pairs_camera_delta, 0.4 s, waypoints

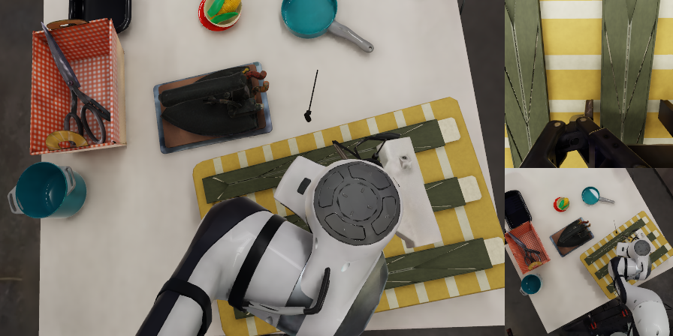R 144 84 657, 18 16 97, 22 95 -20, 69. Camera 784, -18 -16 -97

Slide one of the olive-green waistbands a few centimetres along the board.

position x=+1 y=-3 z=-1 rotation rx=+0.0 ry=+0.2 rz=+0.5 grip=-1
